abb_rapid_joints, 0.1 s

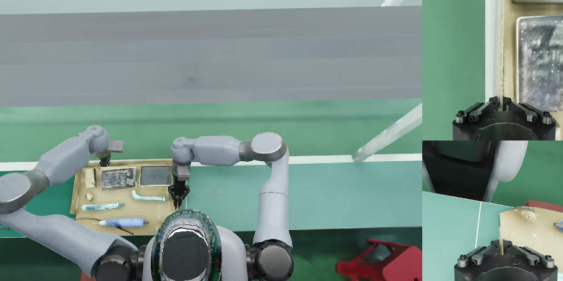R joints -157 -82 98 83 25 35 -66, 219 107 24, -64 15 -75, -5 97 24, 6. L joints 123 30 -63 -95 -19 28 57, 427 434 23, -1 18 -98, -100 -3 0, 8. Camera 19 -48 1285, 38 0 -92, -1 -100 -1
T_ROB_R: MoveAbsJ [-157.1,-82.3,97.6,83.5,24.8,35.1,-65.9], vmax, fine, tool0;
T_ROB_R: g_MoveTo 6.4;
T_ROB_L: MoveAbsJ [122.7,30.5,-63.2,-94.8,-18.9,28.5,56.7], vmax, fine, tool0;
T_ROB_L: g_MoveTo 8.2;

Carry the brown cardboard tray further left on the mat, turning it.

T_ROB_R: MoveAbsJ [-157.3,-82.3,97.3,83.3,24.9,34.9,-66.0], vmax, fine, tool0;
T_ROB_R: g_MoveTo 0.0;
T_ROB_L: MoveAbsJ [123.0,30.5,-63.2,-94.8,-19.0,28.5,56.6], vmax, fine, tool0;
T_ROB_L: g_MoveTo 0.0;
